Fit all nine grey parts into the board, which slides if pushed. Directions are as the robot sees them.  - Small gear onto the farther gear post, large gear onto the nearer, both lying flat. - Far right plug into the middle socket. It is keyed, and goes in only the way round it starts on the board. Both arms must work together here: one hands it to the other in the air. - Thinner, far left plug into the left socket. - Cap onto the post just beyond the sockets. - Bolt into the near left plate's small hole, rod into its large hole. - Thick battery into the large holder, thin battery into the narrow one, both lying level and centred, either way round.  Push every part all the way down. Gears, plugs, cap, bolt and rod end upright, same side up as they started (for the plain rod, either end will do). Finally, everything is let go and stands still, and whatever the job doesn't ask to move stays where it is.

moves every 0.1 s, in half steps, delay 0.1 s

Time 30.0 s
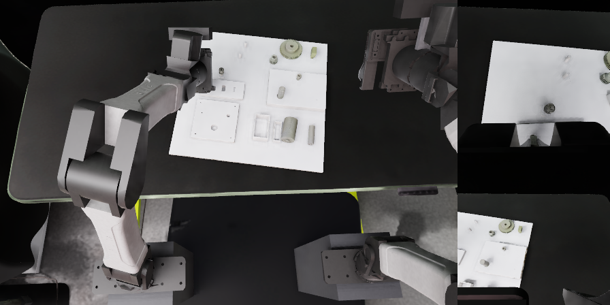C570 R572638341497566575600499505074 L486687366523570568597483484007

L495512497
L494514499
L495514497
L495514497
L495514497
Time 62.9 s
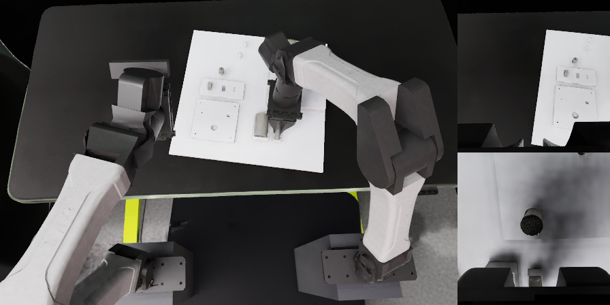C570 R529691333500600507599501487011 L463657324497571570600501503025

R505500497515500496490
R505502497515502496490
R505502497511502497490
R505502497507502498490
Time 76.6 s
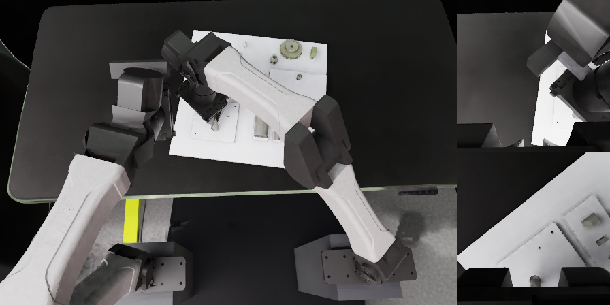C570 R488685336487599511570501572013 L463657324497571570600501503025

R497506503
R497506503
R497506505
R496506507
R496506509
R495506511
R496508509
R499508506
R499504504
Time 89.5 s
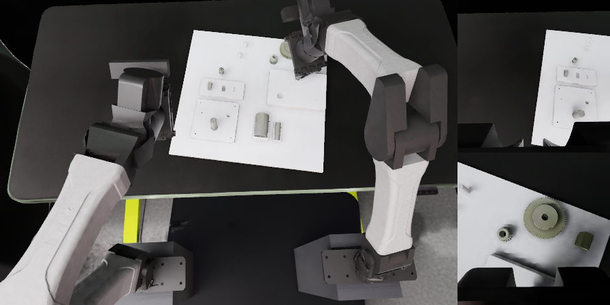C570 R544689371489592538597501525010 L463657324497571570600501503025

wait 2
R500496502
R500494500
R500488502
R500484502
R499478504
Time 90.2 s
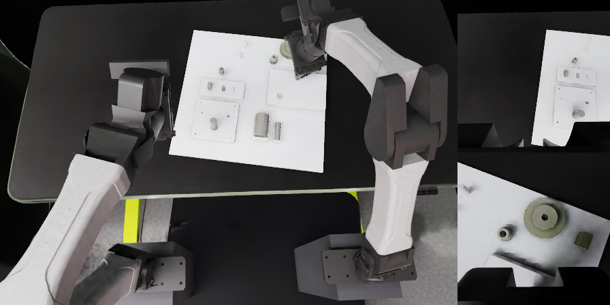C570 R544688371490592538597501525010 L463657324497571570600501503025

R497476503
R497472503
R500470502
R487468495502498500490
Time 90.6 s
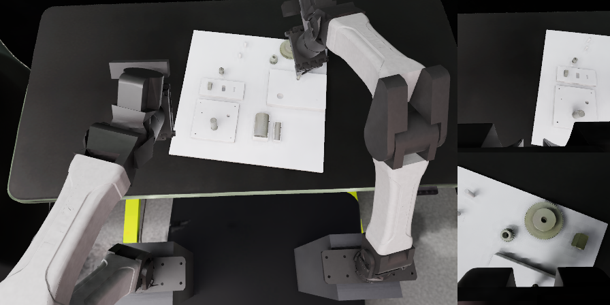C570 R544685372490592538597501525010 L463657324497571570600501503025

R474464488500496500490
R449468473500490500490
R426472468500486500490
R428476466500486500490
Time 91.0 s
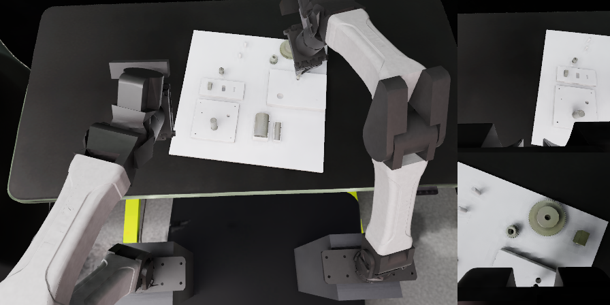C570 R540683368489593534596501529010 L463657324497571570600501503025

R426476464500484498490
R428478464500482498490
R425480461499480498490
R439482471500484498490
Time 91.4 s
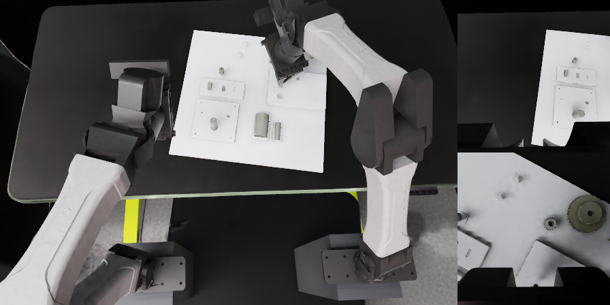C570 R528682362487595529592501539010 L463657324497571570600501503025

R437488470500482498490
R435496464497480497490
R428500458493476494490
R436504466495480495490
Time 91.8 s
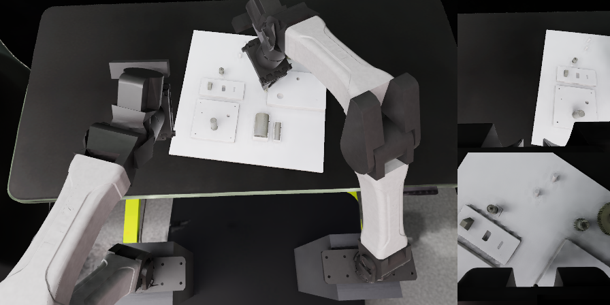C570 R518680356485595526588501548010 L463657324497571570600501503025

R435506464497480497490
R439504463497482497490
R441504465495482497490
R453502474497486497490
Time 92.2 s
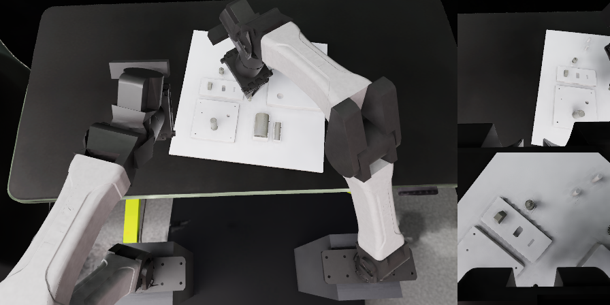C570 R508681351485596521582500557010 L463657324497571570600501503025

R458506478498488500490
R466506479498490500490
R468506480498492500490
R468506478498492500490
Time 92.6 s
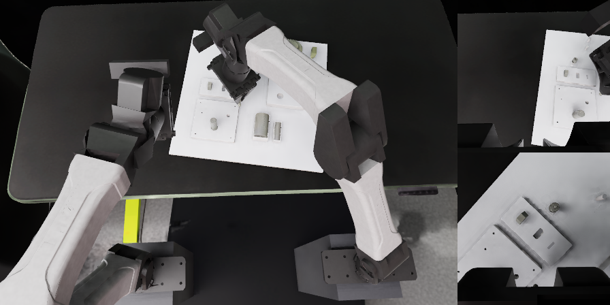C570 R503682349484597520580501561010 L463657324497571570600501503025

R470506478498494500490
R479504485
R482506488
R484510488498498500490
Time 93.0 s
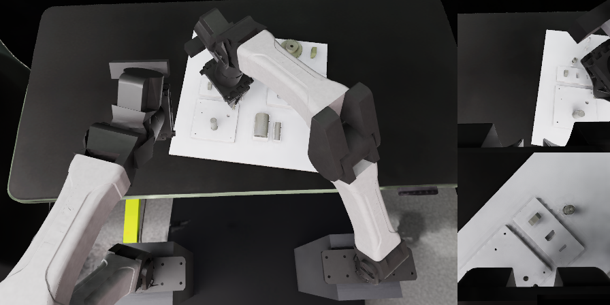C570 R500683347484597519578501563010 L463657324497571570600501503025

R483514486
R479516485
R482512488
R486510490
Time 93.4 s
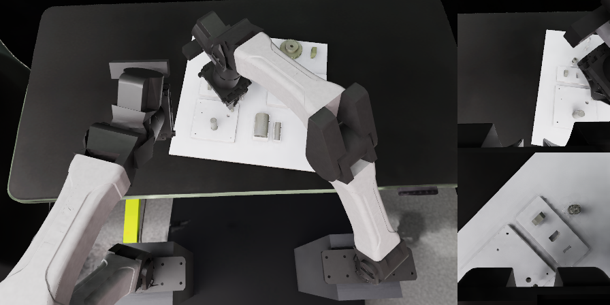C570 R499684346484597518577501564010 L463657324497571570600501503025

R489508493
R489506493
R490506491
R490506491
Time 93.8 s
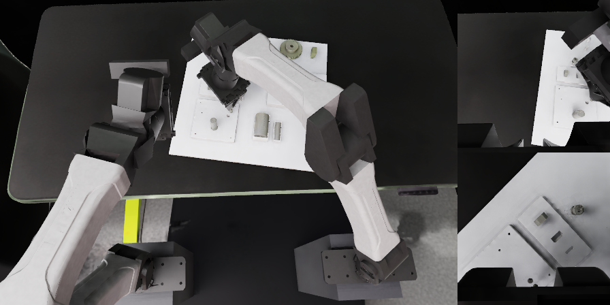C570 R498684346484597518577501564010 L463657324497571570600501503025

R494506492
R498506493
R501506494
R503506497
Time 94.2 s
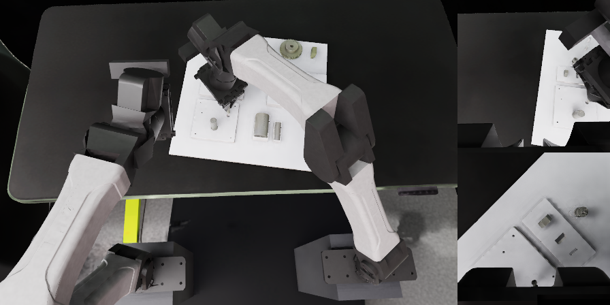C570 R497684345483597519577501564010 L463657324497571570600501503025

R503506497
R503506497
R503506497
R502504499
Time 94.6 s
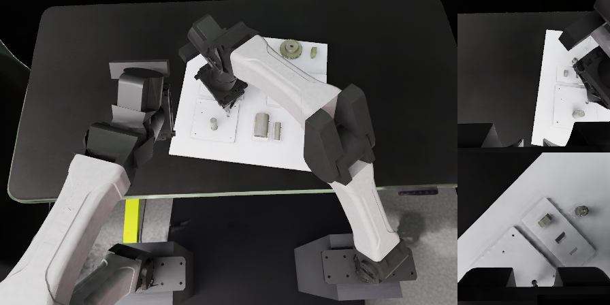C570 R497685345484597518577501563010 L463657324497571570600501503025

hold
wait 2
R500504500
R499510498
R499514498
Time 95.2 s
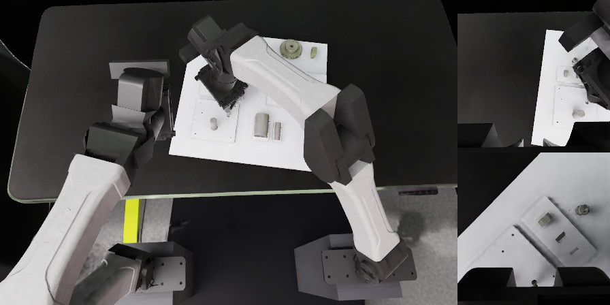C570 R497686345484597518577501563010 L463657324497571570600501503025

R501512496
R500508500
R502506500
R502504500
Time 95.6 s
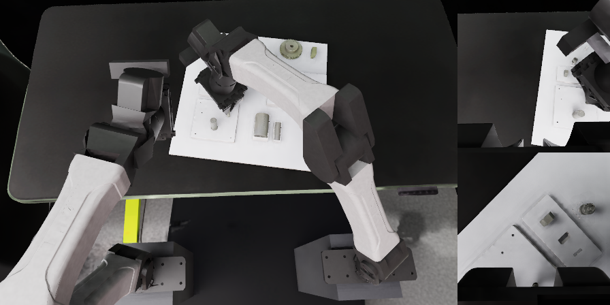C570 R497687345484597518577501564010 L463657324497571570600501503025

hold
R501500502
R499498506
R498498508
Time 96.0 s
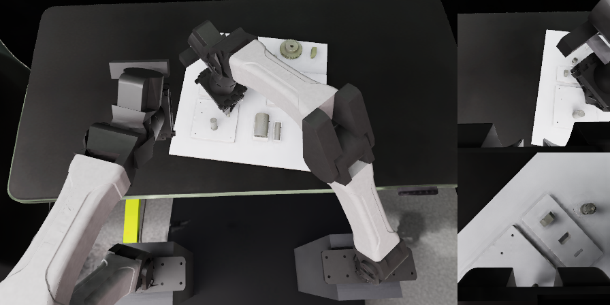C570 R497688345484597518577501564010 L463657324497571570600501503025

R498498510
R498496510
R498494510
R498494508505498503490
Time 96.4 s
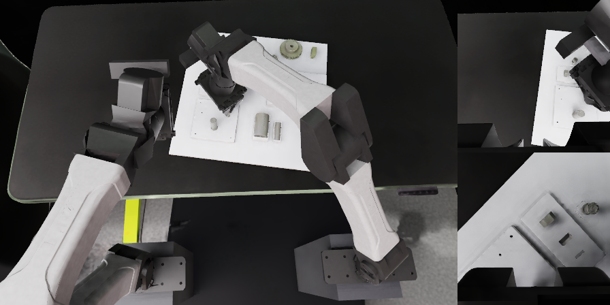C570 R497689345485597517577501564009 L463657324497571570600501503025

R499494506507498506490
R501496504509500506490
R503496503510500509490
R503496503512500509490
R504496501512500509490
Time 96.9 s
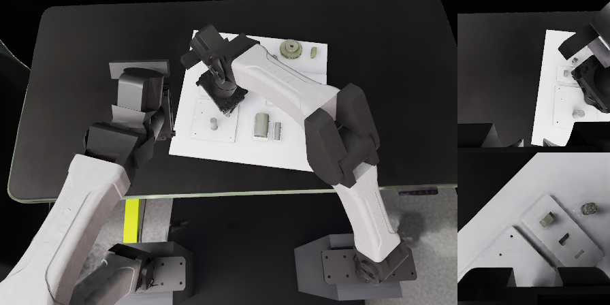C570 R497689345481596522577501564009 L463657324497571570600501503025

R504496501510500509490
R506498499511500507491
R504498501509500506490
R504500501507500506490
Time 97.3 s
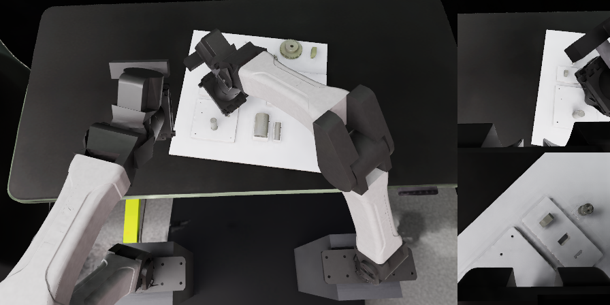C570 R497689345476593527577501564009 L463657324497571570600501503025

R504500501505500503490
R504500501
R504500501
R504500501
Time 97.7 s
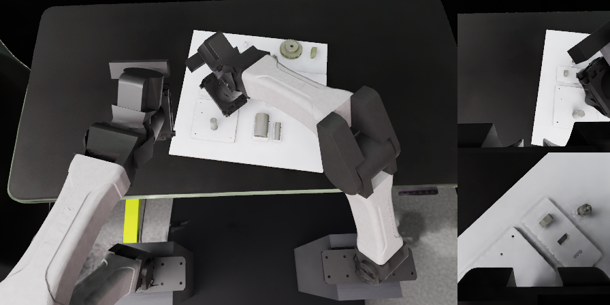C570 R497689345475593529577501564009 L463657324497571570600501503025

R504500501
R504500501
R504500501
R504500501
R504500501
R504500501
R504500501500500500520
R503500503500502500520
R503498503500502500518
R501496502
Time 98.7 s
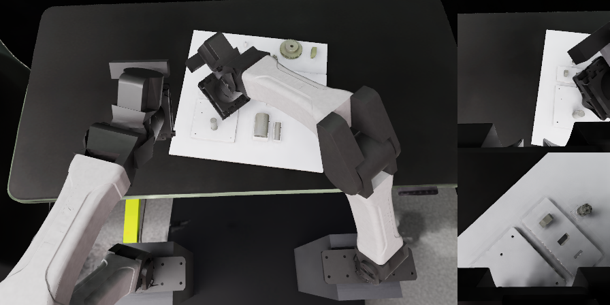C570 R497690345475592529577501564030 L463657324497571570600501503025

R504480501
R507466498
R517444506
R523420522507504504500
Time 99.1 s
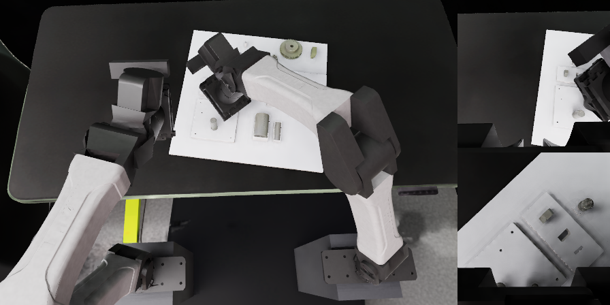C570 R499690342478594525577501564029 L463657324497571570600501503025

R533416549514510510500
R548416575521514513500
R558420584521516513500
R560430582523516514500
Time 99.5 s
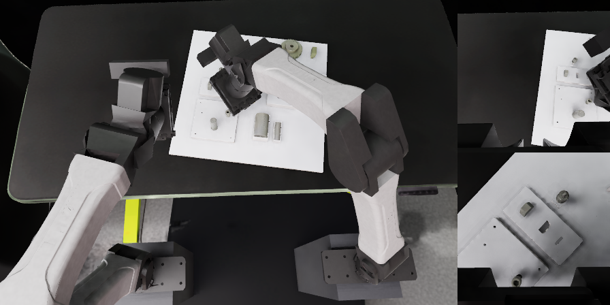C570 R507687349479594528582501558029 L463657324497571570600501503025

R557438578524516512500
R559442572522516511500
R550450549517514508500
R554454550517516506500
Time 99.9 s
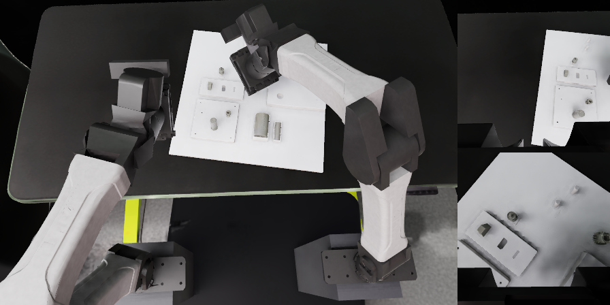C570 R516684360479590538587500549029 L463657324497571570600501503025

R557454555519518507500
R565452563521522507500
R557452553517518506500
R560452551517520506500
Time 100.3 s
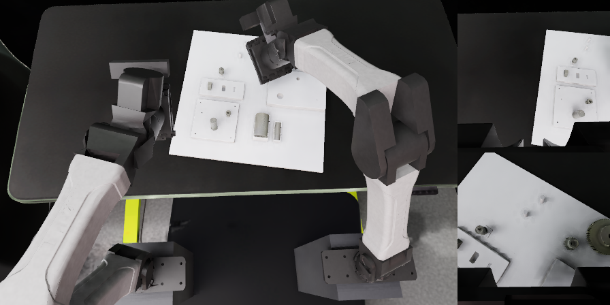C570 R525684368480587545591500541029 L463657324497571570600501503025

R560452558517520506500
R565452563519522507500
R552454550515518506500
R545456552515514506500
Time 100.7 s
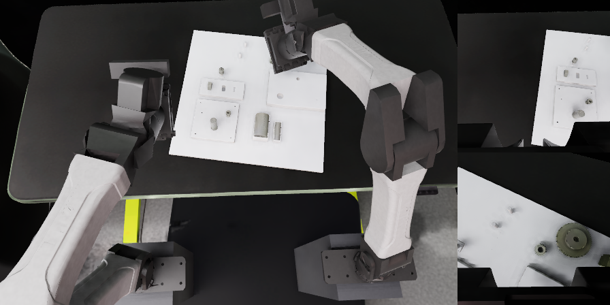C570 R534683375483584551595500532029 L463657324497571570600501503025

R535458550513512505500
R532458555516510504500
R532464555514510503500
R525476543510508502500
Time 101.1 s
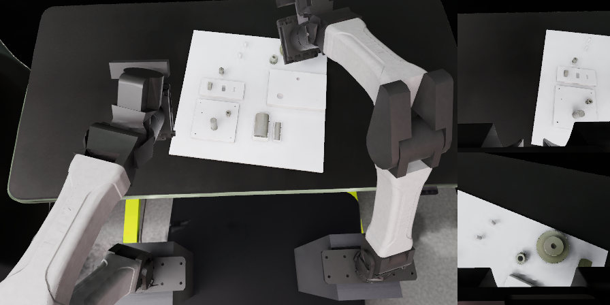C570 R539679380484582555596500527029 L463657324497571570600501503025

R520484536508506502500
R516486535508506502500
R516484537508504502500
R515482539508504502500
